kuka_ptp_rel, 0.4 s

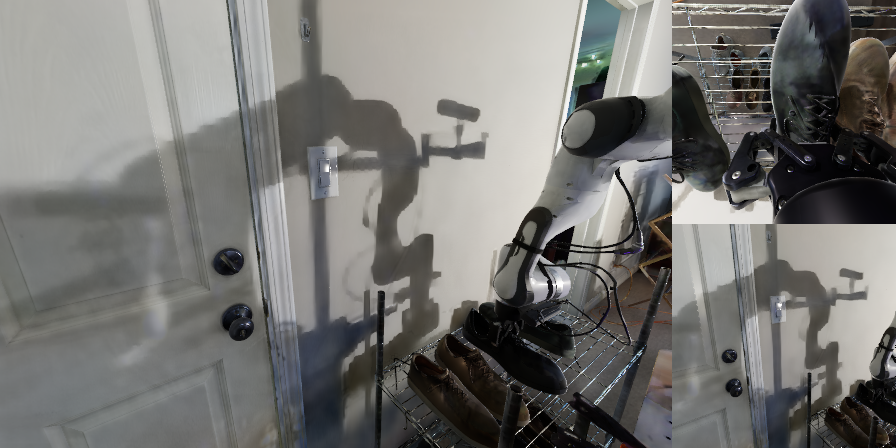R joints -39 54 3 -120 -14 172 -15, 422 -277 -146, -1 1 -100, 12 99 1, 83. Camera 141 554 476, 80 -55 -27, -57 -82 -4

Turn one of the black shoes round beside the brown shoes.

PTP_REL {A1 0.51, A2 3.12, A3 -0.41, A4 2.38, A5 0.15, A6 0.72, A7 0.17}
GRIP(43.4)
